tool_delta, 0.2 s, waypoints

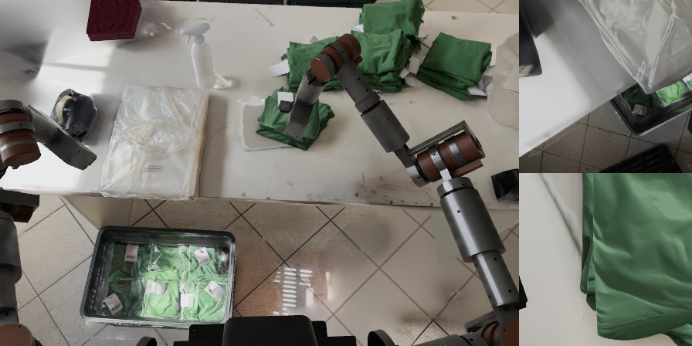R 108 913 611, -11 98 19, 32 -15 94, 72. L -420 827 469, -2 96 29, 78 19 -59, 72. Camera 1033, 1 90 44, 100 -1 0

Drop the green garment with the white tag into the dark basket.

R497497540500500500500 L500498498500500500500
